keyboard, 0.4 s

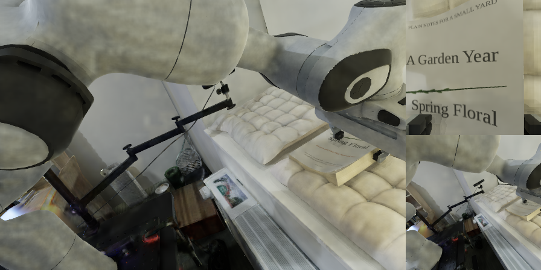R 217 353 409, -8 98 20, 37 21 -91, 78. Camera 445, -18 43 88, 92 39 0

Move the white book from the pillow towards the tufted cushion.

> a10 w25
